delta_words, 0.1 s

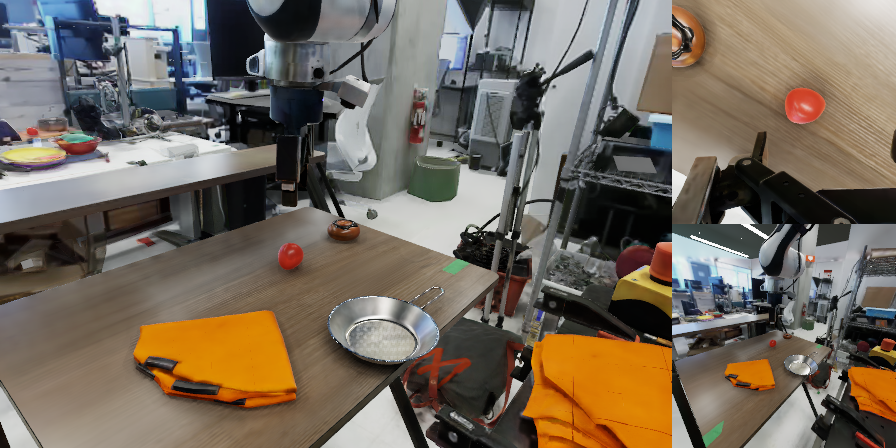R -50 217 636, 1 100 0, -9 0 -100, 88. Camera 341, 2 38 93, 100 -5 0

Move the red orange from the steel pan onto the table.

R right 1 up 2 tipaway 0 close 1
